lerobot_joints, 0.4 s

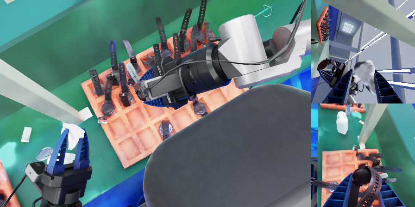R joints -37 -70 41 -144 123 -55 84, 297 -45 244, 31 61 -73, 95 -17 26, 44. L joints 38 26 1 -128 -35 -47 -86, 270 144 330, 71 -66 26, 13 48 87, 43. Camera 129 26 897, 19 -12 -97, -52 -86 0
{"right_j1.pos": -37.1, "right_j2.pos": -70.0, "right_j3.pos": 41.0, "right_j4.pos": -144.5, "right_j5.pos": 122.8, "right_j6.pos": -54.6, "right_j7.pos": 83.6, "right_grip.pos": 43, "left_j1.pos": 37.8, "left_j2.pos": 26.3, "left_j3.pos": 1.4, "left_j4.pos": -127.7, "left_j5.pos": -35.3, "left_j6.pos": -47.3, "left_j7.pos": -85.7, "left_grip.pos": 42}

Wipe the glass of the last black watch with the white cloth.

{"right_j1.pos": -50.6, "right_j2.pos": -55.6, "right_j3.pos": 48.2, "right_j4.pos": -147.6, "right_j5.pos": 130.7, "right_j6.pos": -50.8, "right_j7.pos": 80.3, "right_grip.pos": 0, "left_j1.pos": 37.8, "left_j2.pos": 26.3, "left_j3.pos": 1.4, "left_j4.pos": -127.7, "left_j5.pos": -35.3, "left_j6.pos": -47.3, "left_j7.pos": -85.7, "left_grip.pos": 0}
